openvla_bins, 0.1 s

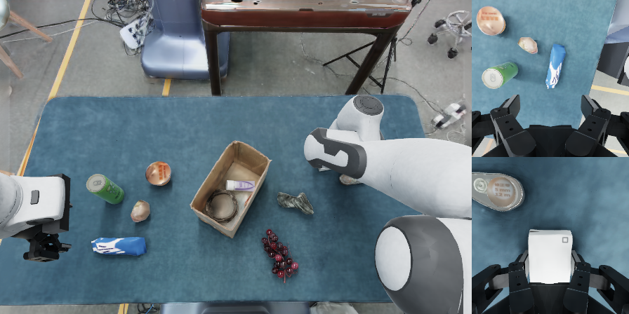R 306 6 932, -1 39 92, -98 16 -8, 48. L -352 142 557, -2 40 92, 20 90 -38, 77. Camera 875, 1 -39 -92

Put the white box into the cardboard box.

128 128 128 128 128 128 23 128 128 128 128 128 128 231
